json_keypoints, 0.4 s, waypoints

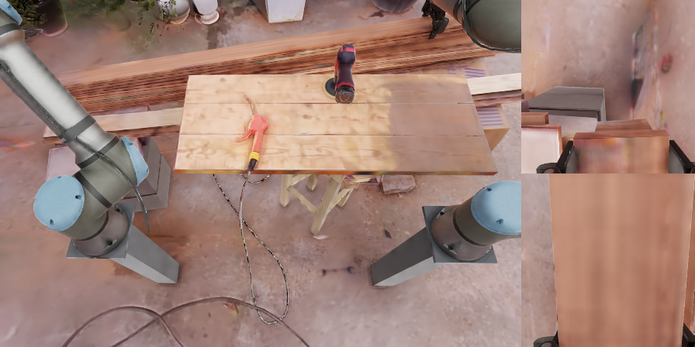R 844 -602 673, 1 0 -100, -98 -20 0, 78. L 546 909 642, -1 0 -100, 99 14 -1, 74. Camera -267 23 1595, 45 3 -89, 2 -100 -2
{"right": {"points": [843.6, -602.1, 792.7, 892.1, -592.8, 673.0, 796.3, -612.0, 672.5]}, "left": {"points": [547.0, 909.7, 762.2, 592.8, 915.9, 641.9, 499.6, 902.8, 642.6]}}

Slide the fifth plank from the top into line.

{"right": {"points": [843.3, -620.1, 788.5, 884.1, -612.5, 668.4, 802.1, -628.7, 668.6]}, "left": {"points": [556.2, 893.0, 764.4, 596.5, 897.9, 644.0, 514.0, 887.1, 644.7]}}
